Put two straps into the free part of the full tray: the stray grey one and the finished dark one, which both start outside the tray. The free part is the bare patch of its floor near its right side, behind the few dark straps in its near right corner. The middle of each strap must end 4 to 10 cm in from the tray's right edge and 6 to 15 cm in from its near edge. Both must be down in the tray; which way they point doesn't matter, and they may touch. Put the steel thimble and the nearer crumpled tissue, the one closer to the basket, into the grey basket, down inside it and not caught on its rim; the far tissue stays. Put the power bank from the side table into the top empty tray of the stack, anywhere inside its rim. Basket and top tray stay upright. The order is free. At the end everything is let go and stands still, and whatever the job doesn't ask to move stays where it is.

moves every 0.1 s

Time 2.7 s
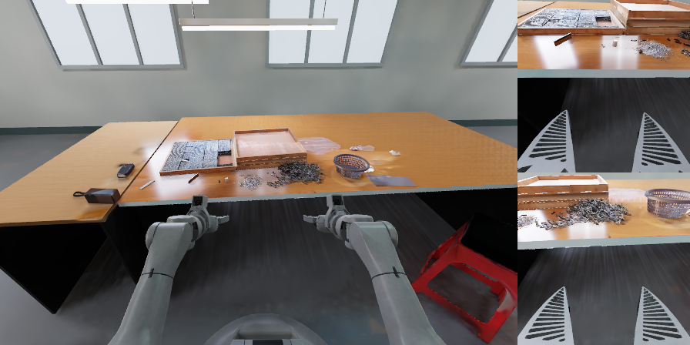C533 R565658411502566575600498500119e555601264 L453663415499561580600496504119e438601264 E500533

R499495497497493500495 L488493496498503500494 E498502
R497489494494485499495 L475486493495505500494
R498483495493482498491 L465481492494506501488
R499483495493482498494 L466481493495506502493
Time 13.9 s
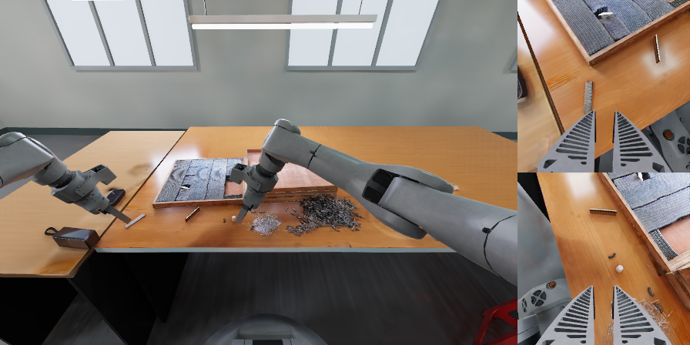C533 R480639390468593516537497593031e555566313 L378645390518591537588502452031e383538284 E500533

B522503502
B522503503
B522503503
B522503503
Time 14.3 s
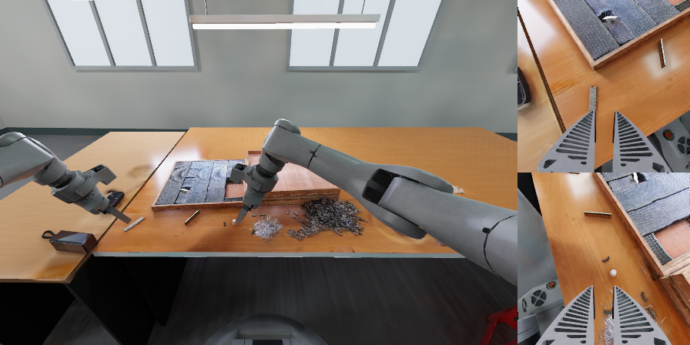C533 R477637391468593516536497593031e553565315 L374643390518591537588502453031e380537284 E500533

B522503503
B522503503
B522503503
B517502502
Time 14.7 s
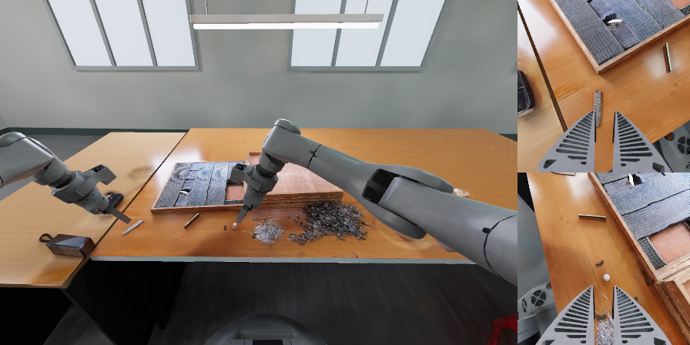C533 R482640391468593516537497593031e558568313 L380646390518591537588502452031e385540284 E500533

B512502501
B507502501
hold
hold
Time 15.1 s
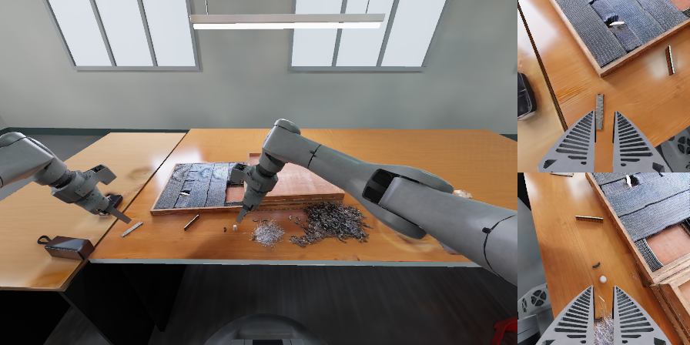C532 R481637391468593516537497593031e556565313 L379643390518591537588502452031e384537285 E500533

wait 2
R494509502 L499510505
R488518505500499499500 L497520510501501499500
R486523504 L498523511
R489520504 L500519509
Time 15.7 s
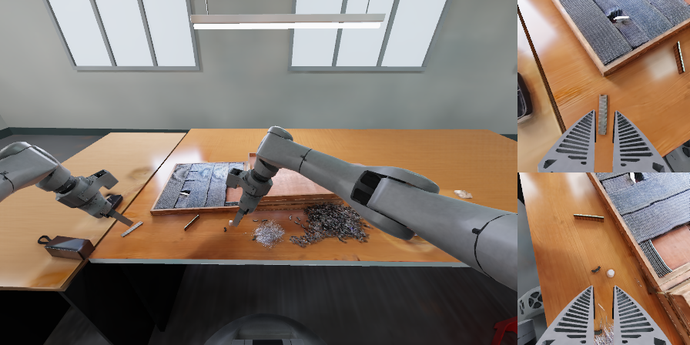C532 R477643392468594516537497593031e551565312 L378650393519591537588501452031e387539288 E500533

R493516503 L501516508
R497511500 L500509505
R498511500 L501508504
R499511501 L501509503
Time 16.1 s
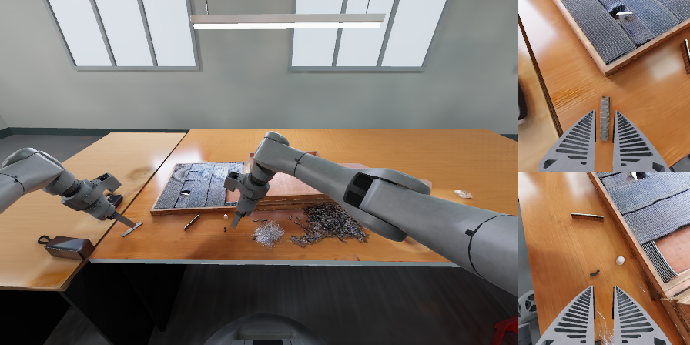C532 R476647393468594516536497593031e548565311 L378654394520591537588501452031e389541292 E500533

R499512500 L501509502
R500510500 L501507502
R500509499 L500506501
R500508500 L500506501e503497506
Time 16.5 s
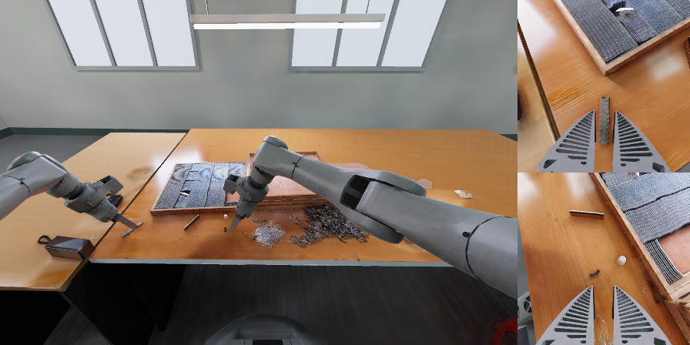C532 R475649393468594516536497593031e546565311 L379657394520591537588501452031e390541293 E500533

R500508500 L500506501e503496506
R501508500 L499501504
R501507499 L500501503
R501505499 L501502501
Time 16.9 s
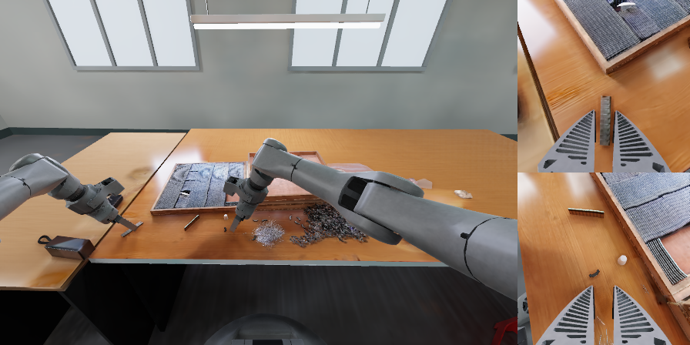C532 R475651393468594516536497593031e545565310 L378658395519591537588501452031e391541294 E500533

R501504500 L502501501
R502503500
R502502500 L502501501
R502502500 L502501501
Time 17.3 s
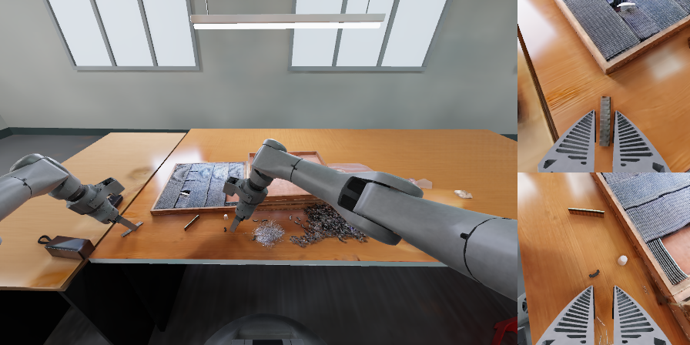C532 R475651393468594516536497593031e545566310 L378658395519591537588501452031e391541295 E500533

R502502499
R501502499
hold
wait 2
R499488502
